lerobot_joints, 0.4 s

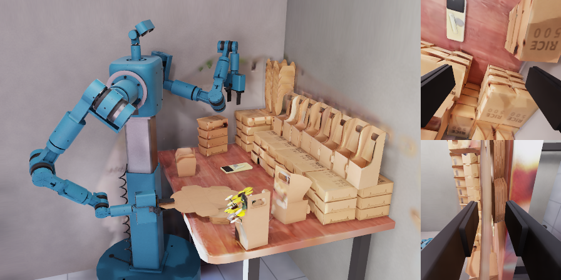R joints 52 -86 57 81 10 46 -114, 184 -238 26, 93 37 -1, -1 0 -100, 28. L joints 13 106 54 100 84 -141 33, 422 400 335, 0 0 -100, -66 75 0, 72. Camera 512 -1778 896, -9 93 -34, 99 10 0
{"right_j1.pos": 52.0, "right_j2.pos": -85.5, "right_j3.pos": 56.6, "right_j4.pos": 80.9, "right_j5.pos": 10.5, "right_j6.pos": 46.4, "right_j7.pos": -114.0, "right_grip.pos": 38, "left_j1.pos": 12.9, "left_j2.pos": 106.3, "left_j3.pos": 54.4, "left_j4.pos": 100.3, "left_j5.pos": 83.6, "left_j6.pos": -141.3, "left_j7.pos": 33.1, "left_grip.pos": 100}

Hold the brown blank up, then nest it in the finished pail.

{"right_j1.pos": 52.1, "right_j2.pos": -86.2, "right_j3.pos": 56.7, "right_j4.pos": 80.9, "right_j5.pos": 10.6, "right_j6.pos": 46.1, "right_j7.pos": -114.4, "right_grip.pos": 37, "left_j1.pos": 12.9, "left_j2.pos": 106.3, "left_j3.pos": 54.4, "left_j4.pos": 100.3, "left_j5.pos": 83.6, "left_j6.pos": -141.3, "left_j7.pos": 33.1, "left_grip.pos": 100}
